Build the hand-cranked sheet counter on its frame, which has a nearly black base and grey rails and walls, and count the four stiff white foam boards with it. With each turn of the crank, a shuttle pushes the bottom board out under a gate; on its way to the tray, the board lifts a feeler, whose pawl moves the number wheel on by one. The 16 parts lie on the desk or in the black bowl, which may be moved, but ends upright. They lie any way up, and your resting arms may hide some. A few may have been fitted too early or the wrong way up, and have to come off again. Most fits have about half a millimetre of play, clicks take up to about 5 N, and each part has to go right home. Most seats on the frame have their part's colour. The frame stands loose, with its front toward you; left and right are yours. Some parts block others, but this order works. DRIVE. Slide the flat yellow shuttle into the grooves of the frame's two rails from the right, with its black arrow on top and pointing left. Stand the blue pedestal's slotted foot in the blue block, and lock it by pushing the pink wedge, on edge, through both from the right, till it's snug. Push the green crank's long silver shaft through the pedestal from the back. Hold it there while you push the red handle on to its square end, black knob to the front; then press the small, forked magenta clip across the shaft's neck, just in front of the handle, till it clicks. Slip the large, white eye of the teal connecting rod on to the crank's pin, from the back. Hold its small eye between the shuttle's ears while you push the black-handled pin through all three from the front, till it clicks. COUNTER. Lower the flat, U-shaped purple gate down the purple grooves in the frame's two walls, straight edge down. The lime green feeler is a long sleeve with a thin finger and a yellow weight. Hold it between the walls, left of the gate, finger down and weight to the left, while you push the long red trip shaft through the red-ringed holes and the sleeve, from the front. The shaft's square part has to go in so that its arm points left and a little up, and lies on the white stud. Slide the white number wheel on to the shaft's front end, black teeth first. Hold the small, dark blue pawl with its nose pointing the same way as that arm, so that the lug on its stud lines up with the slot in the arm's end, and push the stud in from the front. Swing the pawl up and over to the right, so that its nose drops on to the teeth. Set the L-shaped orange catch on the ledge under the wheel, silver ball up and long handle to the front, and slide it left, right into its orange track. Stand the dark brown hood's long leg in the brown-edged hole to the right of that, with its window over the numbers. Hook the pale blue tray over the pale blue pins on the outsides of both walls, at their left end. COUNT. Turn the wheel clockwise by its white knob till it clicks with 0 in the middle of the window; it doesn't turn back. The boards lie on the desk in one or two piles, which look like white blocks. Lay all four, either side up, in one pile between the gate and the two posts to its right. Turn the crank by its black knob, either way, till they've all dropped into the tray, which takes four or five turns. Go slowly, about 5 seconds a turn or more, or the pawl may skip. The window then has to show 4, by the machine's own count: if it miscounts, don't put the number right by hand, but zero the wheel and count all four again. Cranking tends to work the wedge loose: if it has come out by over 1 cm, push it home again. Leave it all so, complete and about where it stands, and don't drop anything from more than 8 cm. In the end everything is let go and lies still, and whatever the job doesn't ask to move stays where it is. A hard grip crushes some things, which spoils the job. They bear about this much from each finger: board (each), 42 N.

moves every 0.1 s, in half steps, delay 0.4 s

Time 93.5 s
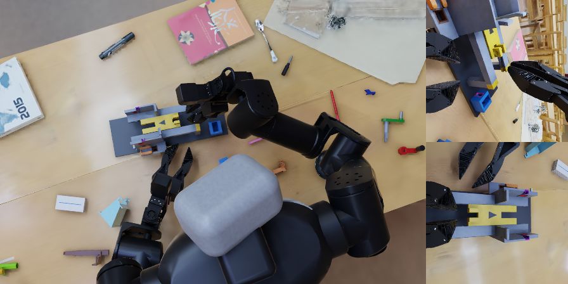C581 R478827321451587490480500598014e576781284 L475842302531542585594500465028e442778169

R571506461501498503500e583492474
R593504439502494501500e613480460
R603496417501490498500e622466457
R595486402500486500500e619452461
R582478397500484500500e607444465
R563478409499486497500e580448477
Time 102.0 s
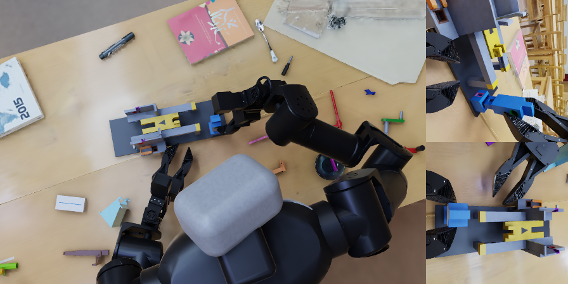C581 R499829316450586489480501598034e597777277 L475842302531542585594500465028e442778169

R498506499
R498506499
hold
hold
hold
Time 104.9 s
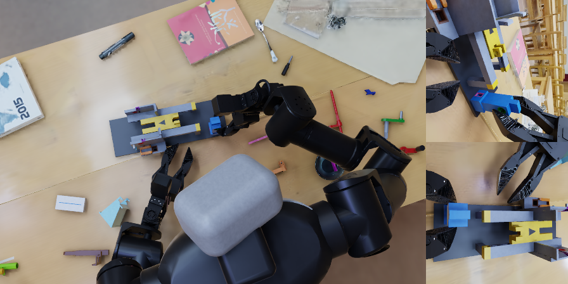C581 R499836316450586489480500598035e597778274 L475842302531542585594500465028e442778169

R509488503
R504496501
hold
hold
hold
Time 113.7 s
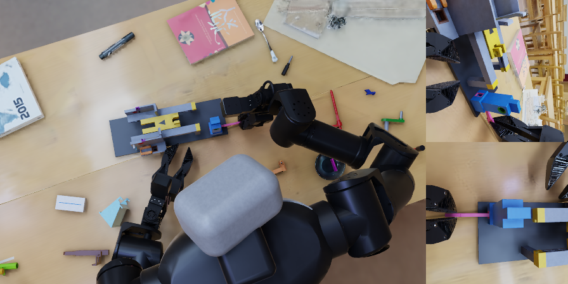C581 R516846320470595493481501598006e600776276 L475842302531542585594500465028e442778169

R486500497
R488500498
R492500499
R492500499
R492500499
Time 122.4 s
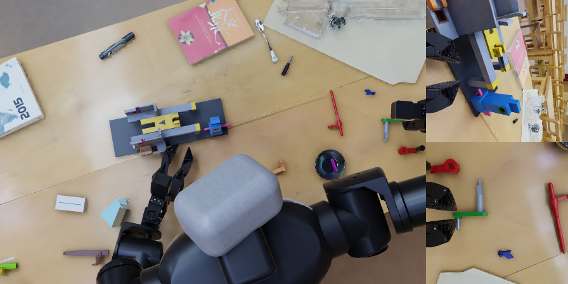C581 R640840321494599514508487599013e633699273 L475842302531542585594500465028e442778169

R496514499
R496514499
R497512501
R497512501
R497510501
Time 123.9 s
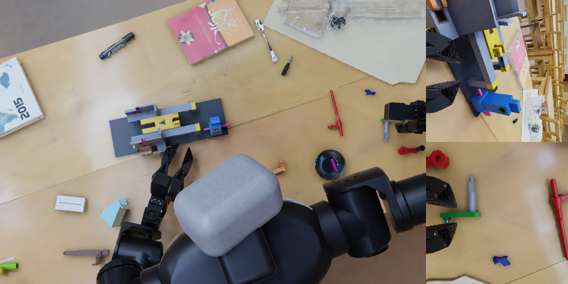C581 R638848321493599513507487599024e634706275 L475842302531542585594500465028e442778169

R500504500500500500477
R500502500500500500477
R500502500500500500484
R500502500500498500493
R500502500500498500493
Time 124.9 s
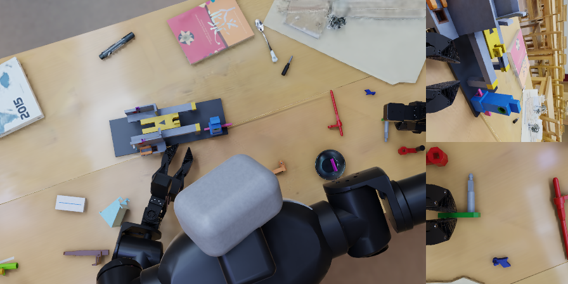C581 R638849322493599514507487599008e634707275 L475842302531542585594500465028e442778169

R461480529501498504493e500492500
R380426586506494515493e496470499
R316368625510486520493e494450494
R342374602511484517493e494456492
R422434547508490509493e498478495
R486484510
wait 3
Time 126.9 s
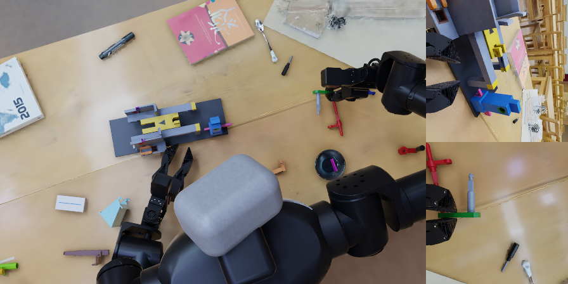C581 R578842342470595508500491600008e630722282 L475842302531542585594500465028e442778169

R308464493495484515493e416562554
R332456491497486514493e419546546
R363458487499488510493e428534537
R398466488498490506493e443522529
R437476493499494504493e464510517
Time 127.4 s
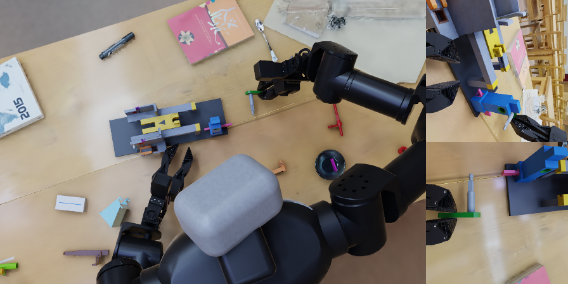C581 R527843342457590496488499599008e614745296 L475842302531542585594500465028e442778169

R477490500e487504506
hold
hold
hold
hold
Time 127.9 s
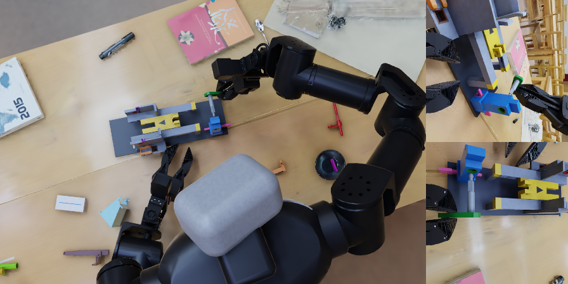C581 R500835339452587490480500598008e599753304 L475842302531542585594500465028e442778169

R501500492
R501500484
R504498482
R505498485
R504500489
R502500488
R504500489
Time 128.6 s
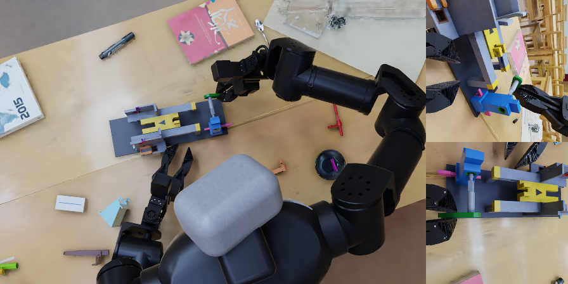C581 R500835338452587490480500598008e600753304 L475842302531542585594500465028e442778169

R503498491
R503500491
R501500490
R503500492
R502498494
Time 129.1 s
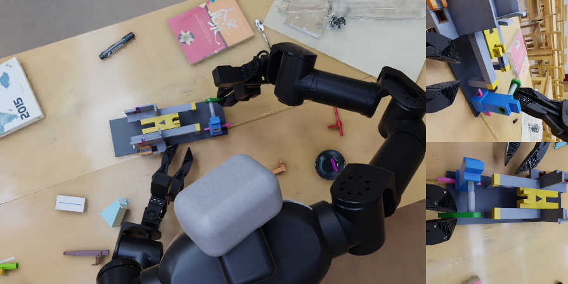C581 R501835335452587490480500598008e601753303 L475842302531542585594500465028e442778169

R502498494
R501500496
R501500496
R502500494
R502500494
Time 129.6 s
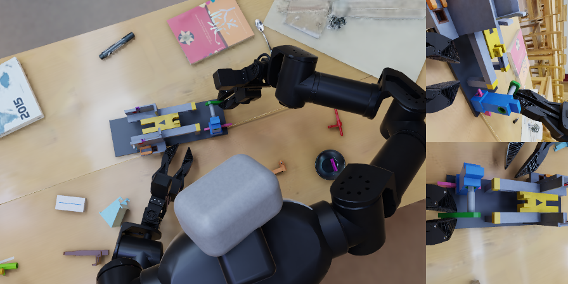C581 R501834332452587490480500598008e602753302 L475842302531542585594500465028e442778169

R502500494
R502498494
R502498494
R502500494
R502500494
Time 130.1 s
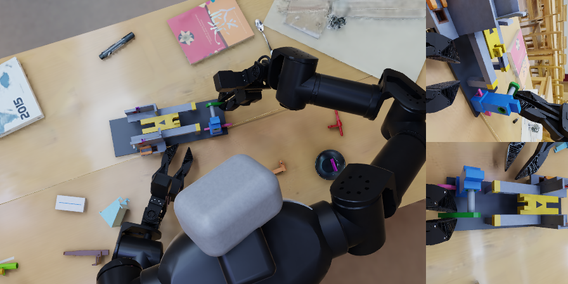C581 R501835331452587490480500598008e603753301 L475842302531542585594500465028e442778169

R502500494
R501500496
hold
hold
hold
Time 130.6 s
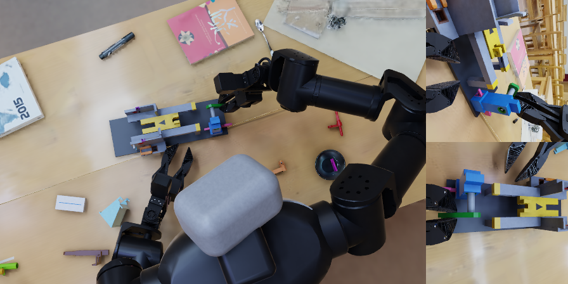C581 R502834330452587490480500598008e604753301 L475842302531542585594500465028e442778169

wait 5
R502500494
R502500488
R502500488
R502500488
R502500488
R503500492
R502500494
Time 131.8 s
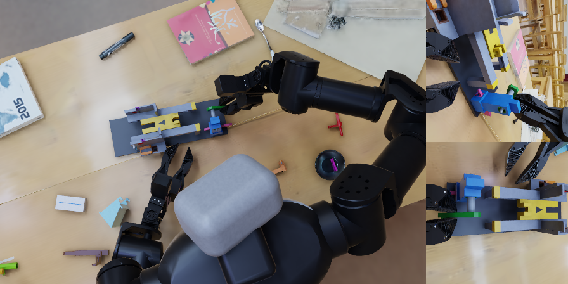C581 R502834328452587490480500598008e604752300 L475842302531542585594500465028e442778169

R502500494
R503500492
R503500491
R503500492
R503500492
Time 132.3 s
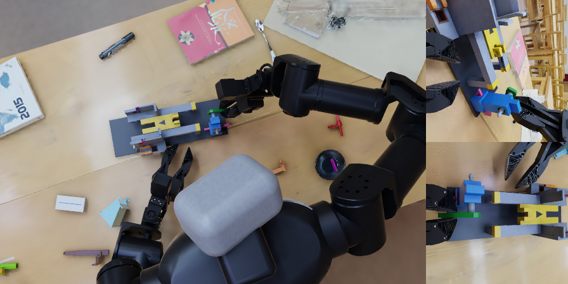C581 R502834326452587490480500598008e605752300 L475842302531542585594500465028e442778169

R503500492
R501500496
R501500498
R501500498
R501500496
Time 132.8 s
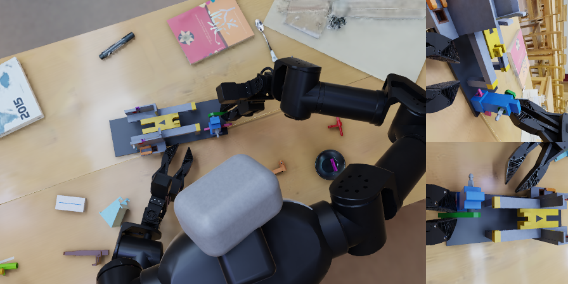C581 R503834324452587490480500598008e606752299 L475842302531542585594500465028e442778169

hold
R501500498
R501500498
hold
hold
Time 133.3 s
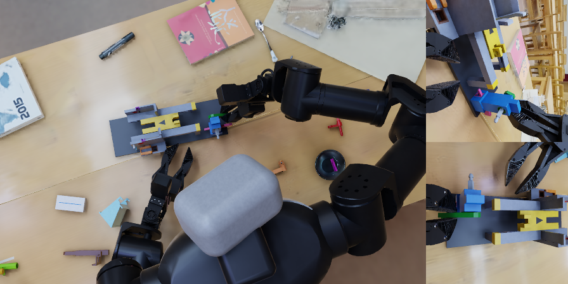C581 R503834323452587490480500598008e607752299 L475842302531542585594500465028e442778169

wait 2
R500500500500500500525
R500500500500500500525
R506490502500500500521
R511478504500500500509
R513476506
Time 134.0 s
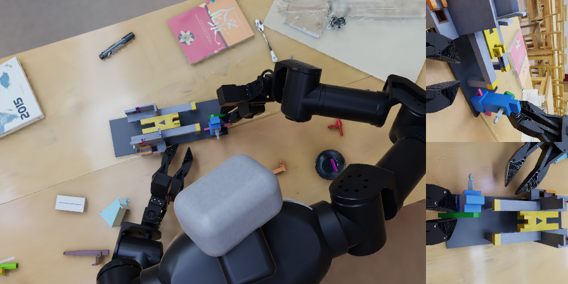C581 R503834322452587490480500598009e607752299 L475842302531542585594500465028e442778169

R506486508
R501496504
R501498504
R501498504
R501498504
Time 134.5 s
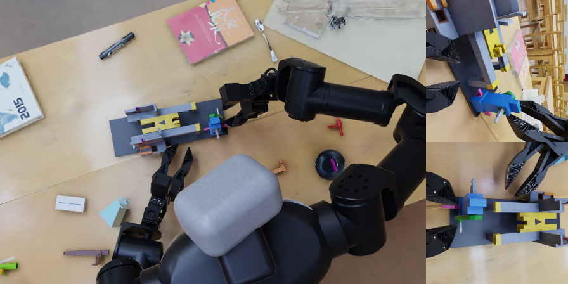C581 R505831322452587490480501598032e609750298 L475842302531542585594500465028e442778169

R499498504
R499498504
hold
hold
hold
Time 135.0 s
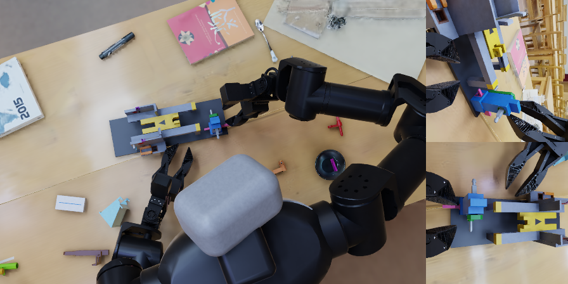C581 R505831322452587490480501598032e609750298 L475842302531542585594500465028e442778169

hold
R513504500501500498500e508496496
R551516499501504492500e525482488
R601530495501506485500e550464473
R646540487501508479500e567446459
R677540476501510473500e574428451
R696532464498510470500e571412446
R698518454498508470500e561400445
R693506450498506468500e550394447
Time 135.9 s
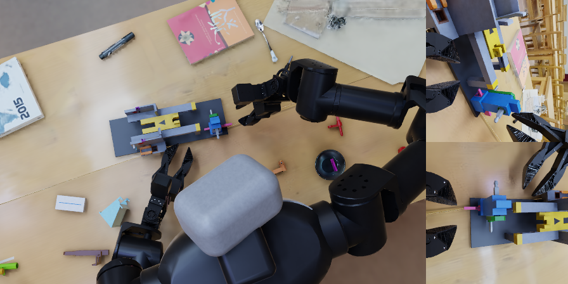C581 R519834323458590493483500599032e616744295 L475842302531542585594500465028e442778169

R675492446495506471500e533400452
R643482454498506476500e520408460
R608482461498504480500e509426474
R563488471498500489500e503456484
R526496486e500484494
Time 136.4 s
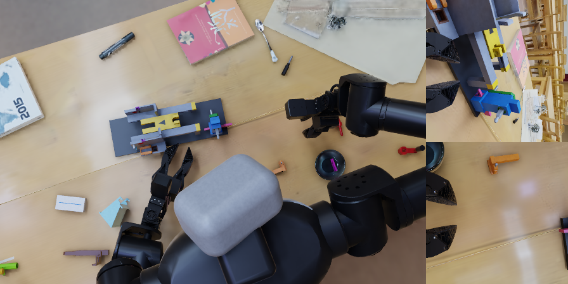C581 R568839314482598495491504600032e631721282 L475842302531542585594500465028e442778169

R505502491
R499502496
hold
hold
R563522490502504488500e499490497
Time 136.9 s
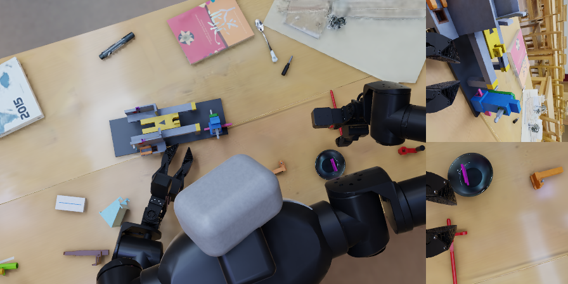C581 R587836308494600494494506600032e634707276 L475842302531542585594500465028e442778169

R706554467509508463500e498464493
R825550434509504442500e491442495
R723520437501502460500e492460499
R638498450498500476500e493476502
R563498482501496490500e497488503
R539496484499500491500
hold
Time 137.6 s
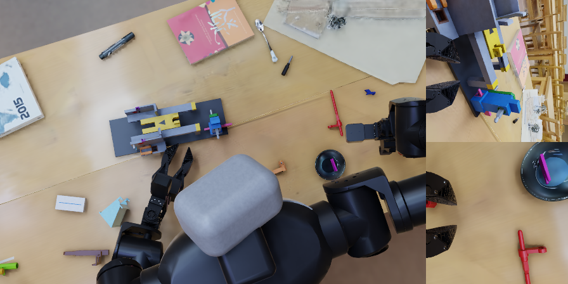C581 R627843302519598501497500600032e633701275 L475842302531542585594500465028e442778169

hold
hold
hold
R502506501500500500509
R502510501500500500509
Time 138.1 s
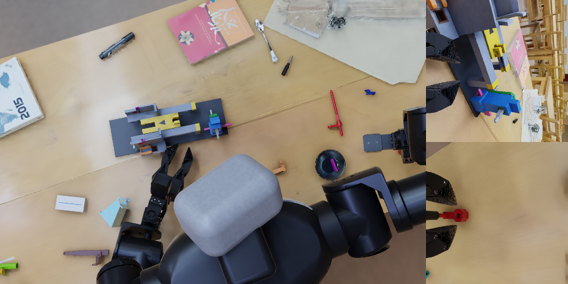C581 R640843298526596501496500600032e632698275 L475842302531542585594500465028e442778169

R504512501500500500507
R504512501
R504510499
R503508499
R504508499
R504510499
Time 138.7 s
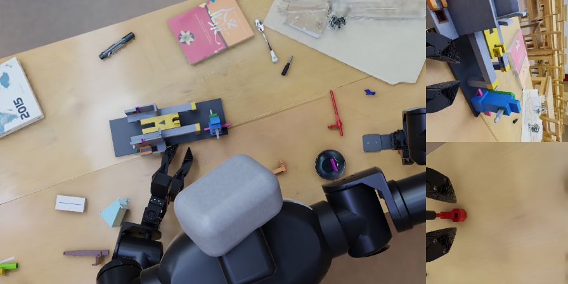C581 R640845298526596501496500600040e632700276 L475842302531542585594500465028e442778169

R504510499
R503510499
R503508499
R503506499
R503508499
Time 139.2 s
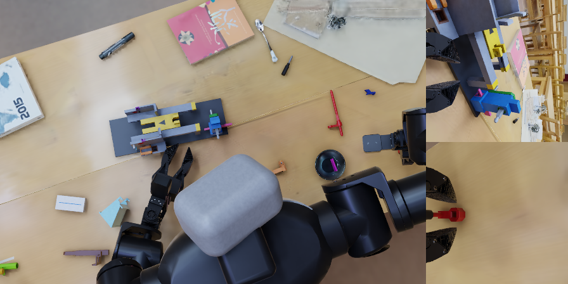C581 R641847298526596501496500600040e633702276 L475842302531542585594500465028e442778169

R503510499
R503510499
R504506499
R503502499500502500461
R503500499500502500461
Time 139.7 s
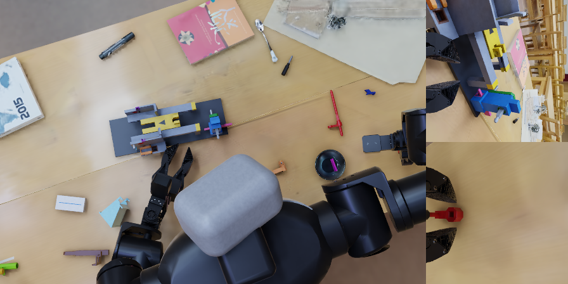C581 R641849298526596501496500600040e633704276 L475842302531542585594500465028e442778169

R500500500500500500470
R502500501500500500478
R502500501500500500478
R500500500500500500478
hold
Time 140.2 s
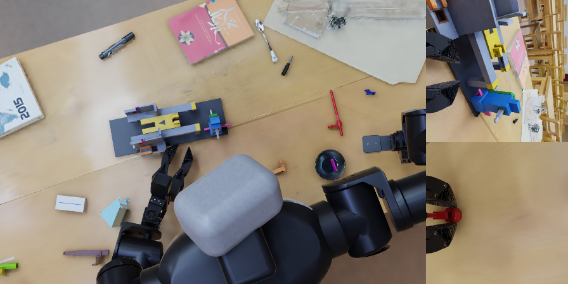C581 R642850298526596501497500600024e633705276 L475842302531542585594500465028e441778168

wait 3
L502488488504504501500e493490489
L508464465510514501500e478474471
L514462454508518501500e471468467
L514488467502510501500e484480480
L511500487
L510504491
L510506491
L510506491
